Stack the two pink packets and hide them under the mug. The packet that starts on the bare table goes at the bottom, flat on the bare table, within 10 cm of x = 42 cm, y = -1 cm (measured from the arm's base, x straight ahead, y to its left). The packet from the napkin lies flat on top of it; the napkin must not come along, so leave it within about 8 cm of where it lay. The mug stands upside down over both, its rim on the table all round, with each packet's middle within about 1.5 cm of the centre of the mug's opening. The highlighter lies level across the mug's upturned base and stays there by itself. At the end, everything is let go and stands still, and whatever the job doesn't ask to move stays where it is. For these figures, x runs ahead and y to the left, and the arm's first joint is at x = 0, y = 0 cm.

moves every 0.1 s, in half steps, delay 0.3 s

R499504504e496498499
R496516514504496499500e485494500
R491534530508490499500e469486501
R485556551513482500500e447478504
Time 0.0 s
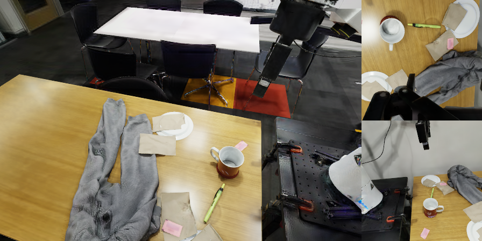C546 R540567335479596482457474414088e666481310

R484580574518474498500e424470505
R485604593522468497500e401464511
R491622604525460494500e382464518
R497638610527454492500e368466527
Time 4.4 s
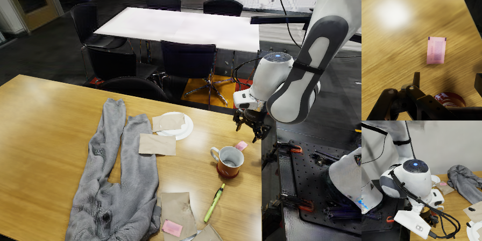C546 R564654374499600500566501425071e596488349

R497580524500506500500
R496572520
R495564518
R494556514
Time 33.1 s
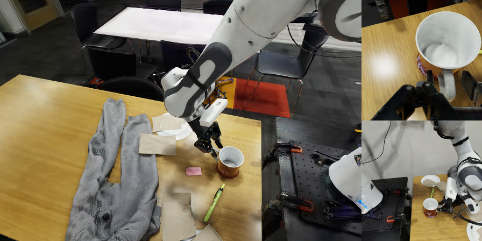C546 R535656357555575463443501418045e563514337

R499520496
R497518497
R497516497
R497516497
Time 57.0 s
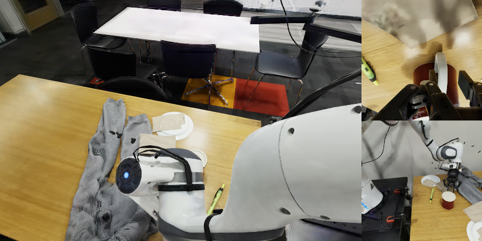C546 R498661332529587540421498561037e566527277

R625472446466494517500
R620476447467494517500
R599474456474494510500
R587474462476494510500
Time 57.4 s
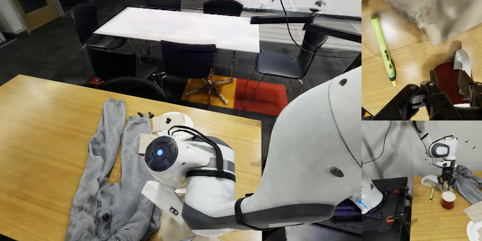C546 R507657326519594527420499559037e573512279

R572476469478496509500
R565480473478496509500
R558480477480496509500
R552480479483496507500
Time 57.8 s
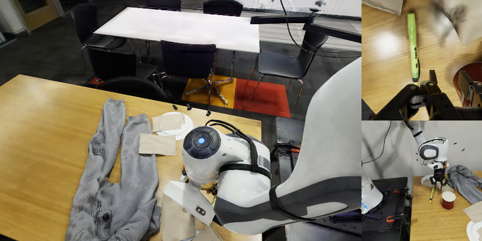C546 R518656321511598517418499557037e579503284

R546480481485496505500
R545480482487496504500
R543482482485496507500
R541482483482496508500
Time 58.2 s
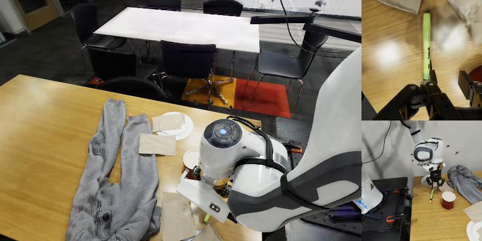C546 R523656319506599510417499556037e580498289

R538482486483496507500
R531480492489498504500
R525480494492498502500
R522482491
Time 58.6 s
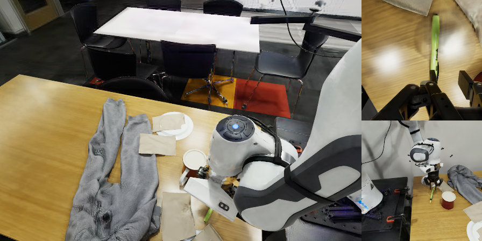C546 R526656317502600505417499555037e580496293

R524484488
R522486491
R519486494
R514488498
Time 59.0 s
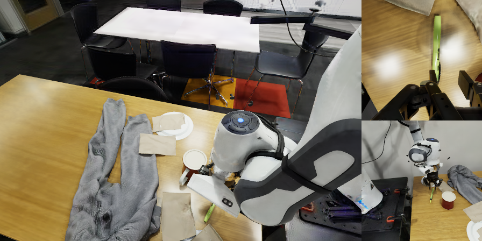C546 R527656317501600502417500555037e581494297

R508492499
R503496501
hold
R498504501
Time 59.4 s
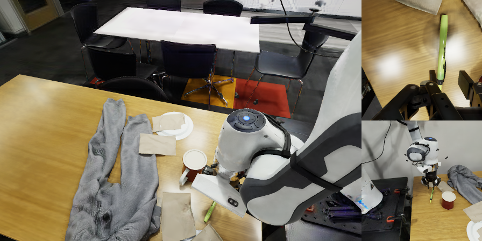C546 R530654316501600501416500555037e583492298

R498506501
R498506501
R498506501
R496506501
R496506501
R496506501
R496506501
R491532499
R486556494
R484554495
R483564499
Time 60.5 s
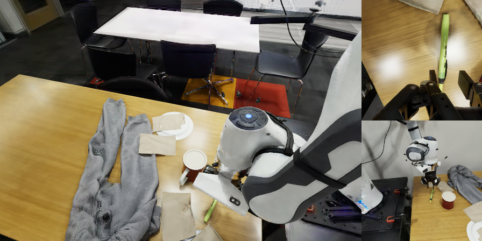C546 R530654315501600500416501555037e583492299

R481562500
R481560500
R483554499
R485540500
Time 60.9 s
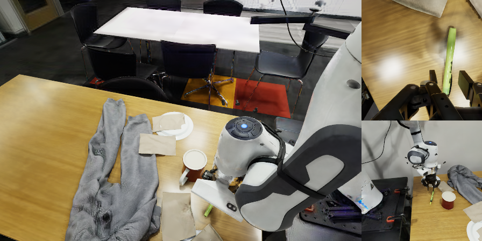C546 R530660314501600500416501555037e577497298

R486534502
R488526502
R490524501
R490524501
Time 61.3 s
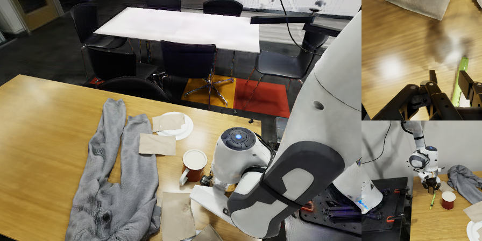C546 R529668314502600500416501555037e571503299

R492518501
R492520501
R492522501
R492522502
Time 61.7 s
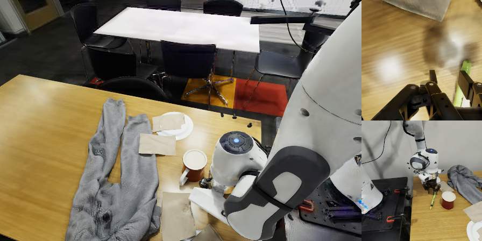C546 R528671314501600500416501555037e569505300

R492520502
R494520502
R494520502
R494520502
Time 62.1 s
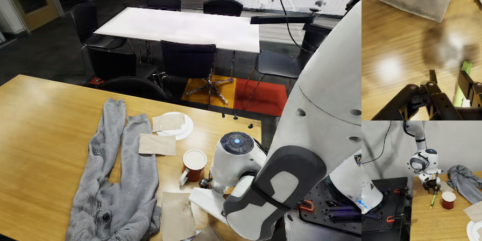C546 R528671314501600500417501555037e569506300

R494520502
R494520502
R494520502
R494520502
R494520502
R494520502
R494520502
R494520502
R495496506503502501500
R495472510505502503500
R500468527509506508500
R509462541512508513500
R516466543511508515500
R523472541511506513500
R523480539508506512500
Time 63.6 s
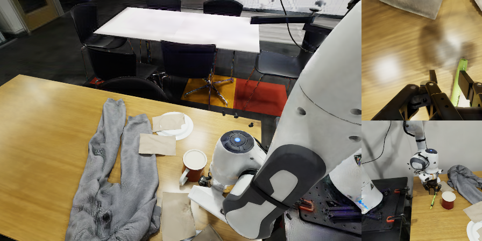C546 R527670316499600502417498556037e569505301

R519484540506504511500
R514496538506504511500
R511506534507504510500
R508510525507502508500
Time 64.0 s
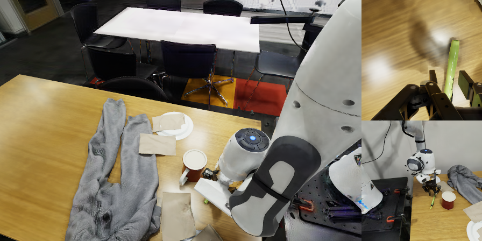C546 R529668322492599508420488559037e568505306

R506518511
R503522501
R499522498
R496522499
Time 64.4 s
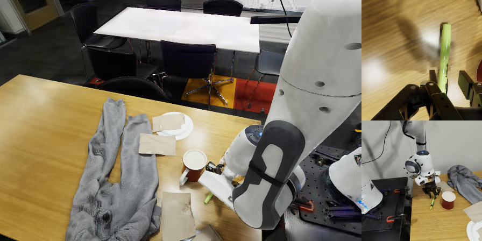C546 R530668328487598512423482562037e565507316

R491518499
R489518499
R489520499
R489516497
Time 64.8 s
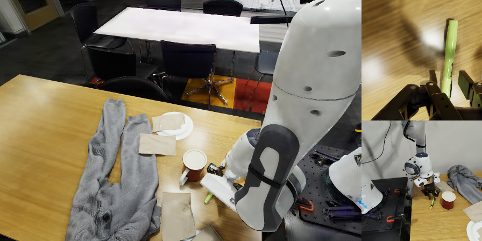C546 R532671328487598513422482560037e563509319

R491512497e494510495
R491508497e496506493
R491506499
R494504502
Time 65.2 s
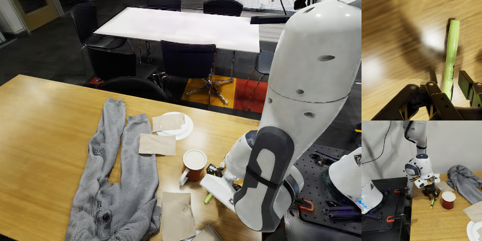C546 R531672328487598513422482560037e562511320

R496504501
R500504500
R502504499
R504504499
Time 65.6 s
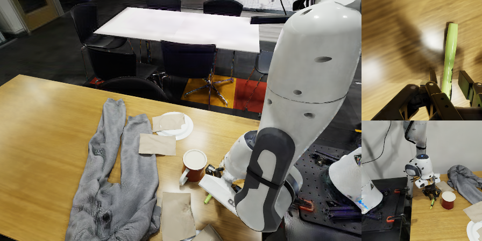C546 R530673328486598512422482560037e562512320

R504504499
R504504499
R504504499
R504504499
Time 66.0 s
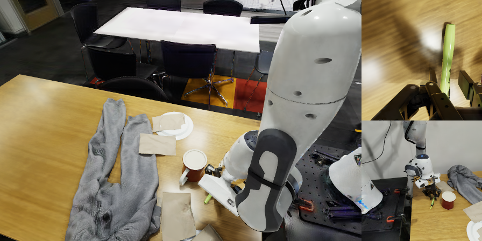C546 R530673328485598513423481560037e562512319

R504504499
R504504499499500498464
R504504499499500498464
R504504499499500498467
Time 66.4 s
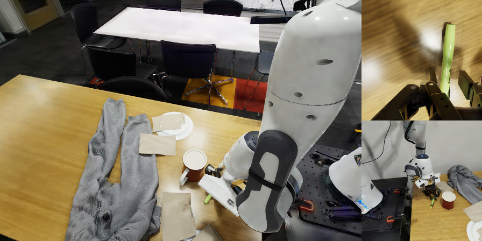C546 R530673328485598513423481560037e562512319

R506500498497500499476
R504498499497500499486
R504498499497500499489
R504498499497500499489
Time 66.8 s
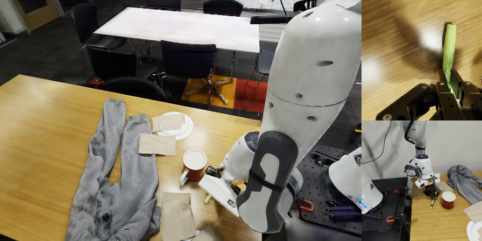C546 R530673328486598513423481560013e562512319

R504498499497500499489
R504498499
R504498499
R504498499
R504498499
R502466499
R500434500497500497490
R494404506496500495490
R483378507
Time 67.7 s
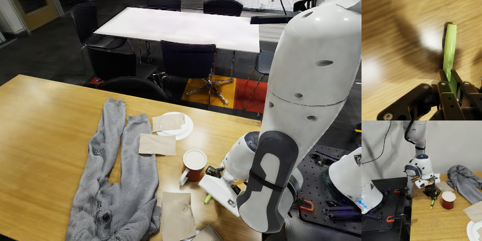C546 R530673328486598513422481560012e563511318

R475376502496498499490
R474384491494498500490
R479402494493498498490e590430432
R478416503
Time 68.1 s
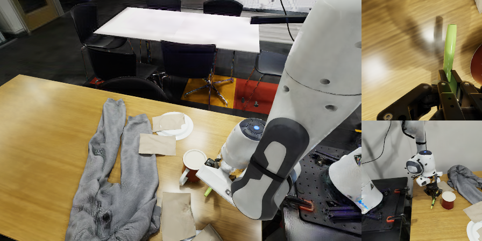C546 R529665332490599512423484562012e569503312

R469420514495500497490
R459422522494500495490
R445430532492500494490
R428436538489500493490
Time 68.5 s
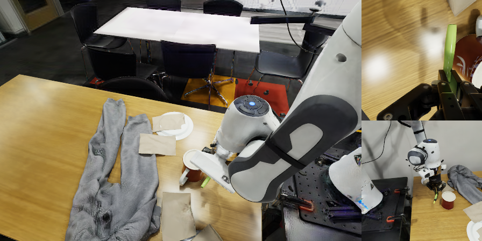C546 R526652334492599510422488561012e580493301

R421448536488500495490
R422476531491500497490
R429500522493498498490
R440520517495496497490
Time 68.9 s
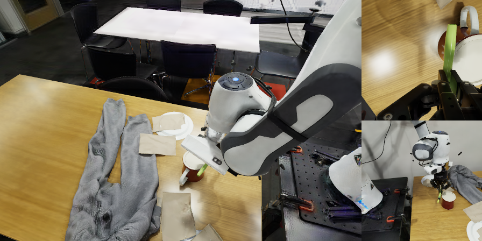C546 R522644341498600506422494562012e584490301

R446530515497494497490
R452526507497494499490
R456524499498494501490
R458520494497494503490
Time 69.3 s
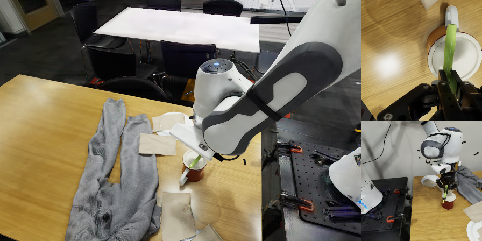C546 R516642345501600502423500564012e582491304

R459518490497494505490
R461516489495494506490
R461514489496494508490
R461514489496494508490
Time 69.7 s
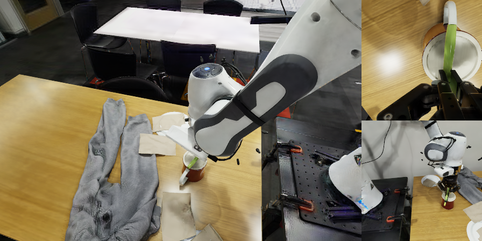C546 R515646347504600502423502564012e578495303

R461512489496496508490
R462510491496496508490
R462506491498496507490
R463504491499494509490
